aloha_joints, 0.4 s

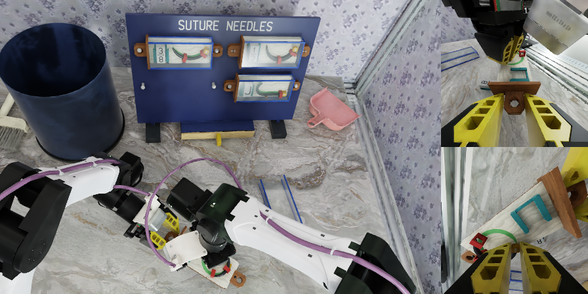R joints 50 100 71 -61 -1 -63, 196 -65 70, -1 1 -100, 92 39 -1, 11. L joints -27 123 72 -55 70 107, 227 21 56, -50 -80 -34, -85 53 1, 28. Camera -1 2 841, 51 -11 -85, -4 -99 11
[-0.477, 2.144, 1.256, -0.968, 1.213, 1.869, 0.30, 0.878, 1.741, 1.248, -1.073, -0.020, -1.107, 0.12]

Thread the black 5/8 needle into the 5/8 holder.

[-0.470, 2.143, 1.256, -0.965, 1.214, 1.863, 0.15, 0.871, 1.736, 1.254, -1.073, -0.018, -1.060, 0.00]
